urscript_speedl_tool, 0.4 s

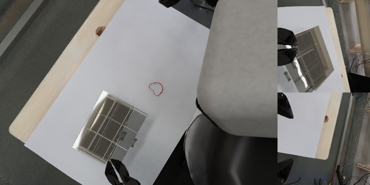R 81 834 510, -53 83 17, 29 -1 96, 92. L -88 874 -73, -44 65 62, 81 -1 59, 4. Camera 1032, 0 98 18, 100 0 0

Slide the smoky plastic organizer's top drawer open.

speedl(in_tool([0.000, 0.000, 0.000, 0.00, 0.00, 0.00]), a=5) # right
rq_move(0) # right
speedl(in_tool([-0.126, 0.146, 0.051, -0.15, 0.32, 0.16]), a=5) # left
rq_move(255) # left
